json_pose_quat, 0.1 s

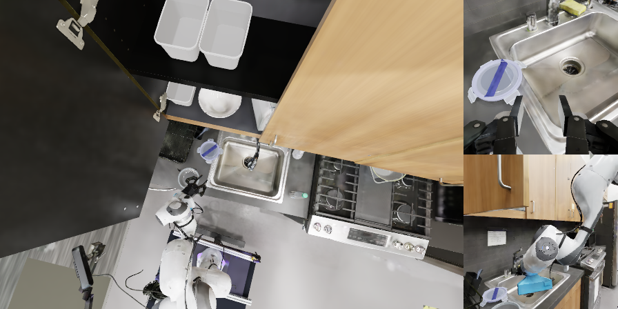R 478 179 201, 74 -35 -57, -46 -89 -5, 41. Camera 460 -4 1379, 18 5 -98, 27 -96 0
{"arm": {"position": [0.478, 0.179, 0.201], "rotation": [0.089, 0.858, -0.221, 0.456], "gripper": 0.041}}

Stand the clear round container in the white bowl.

{"arm": {"position": [0.462, 0.202, 0.164], "rotation": [0.073, 0.858, -0.209, 0.463], "gripper": 0.042}}
